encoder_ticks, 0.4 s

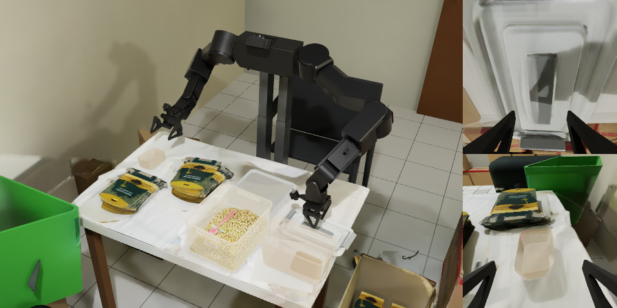R joints 47 38 -8 -116 -40 -14 -4, 240 -397 109, 95 -8 -32, -9 -100 0, 99. L joints 68 -57 -99 79 27 -53 -37, 397 399 56, 5 13 -99, -99 10 -4, 59. Camera 1718 748 1263, -73 -39 -56, -47 88 0
2585,2480,1958,730,1598,1885,2001,99,2824,1401,917,2952,2353,1443,1623,59

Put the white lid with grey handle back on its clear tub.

2585,2480,1958,730,1598,1885,2001,100,2802,1415,916,2933,2333,1462,1640,60
